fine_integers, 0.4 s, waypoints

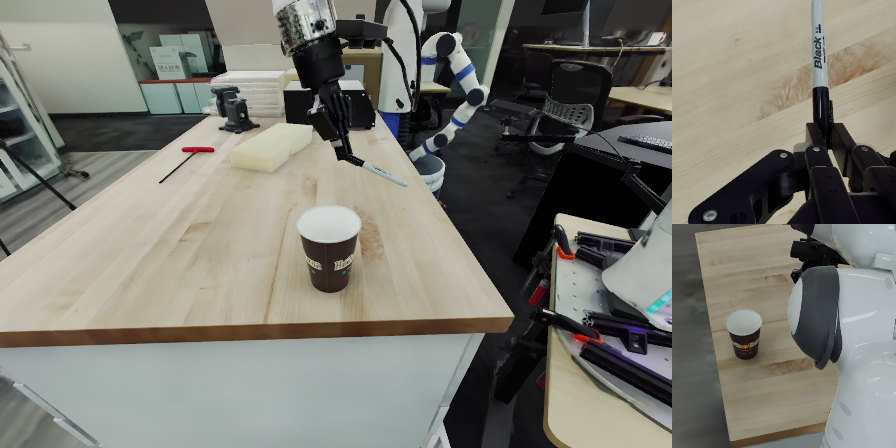R 541 229 144, -31 -5 -95, -21 98 2, 14. Camera 276 632 317, 47 -68 -56, -82 -57 -1
54105,22902,14436,3078,-28009,274,1392

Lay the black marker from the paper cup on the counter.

55622,17624,6395,2703,-25393,756,6
